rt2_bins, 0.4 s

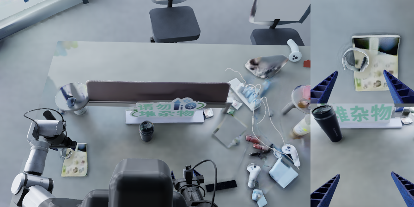R 251 -213 132, 82 14 -55, 15 -99 -2, 103. L 376 424 69, 1 -1 -100, 2 -100 1, 92. Camera -23 -46 1301, 49 -2 -87, 0 -100 2

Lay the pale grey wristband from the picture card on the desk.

0 128 128 128 128 128 128 0 127 129 125 129 128 128 28
